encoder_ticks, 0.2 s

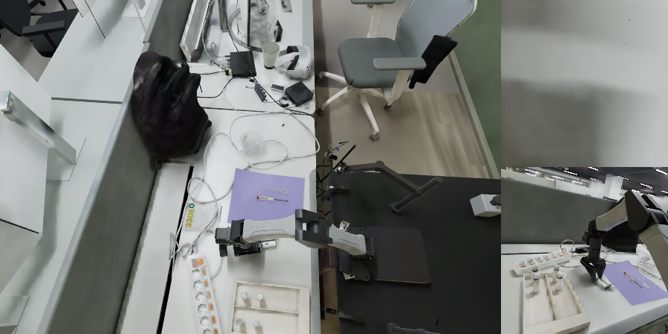R joints -1 140 108 -65 1 -12, 388 -17 17, -13 -1 -99, 20 -98 -2, 39. Camera 415 208 1155, 2 -45 -89, -100 -6 0
2038,3646,3277,1309,2054,1910,39

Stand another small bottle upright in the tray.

2042,3608,3218,1338,2055,1919,39
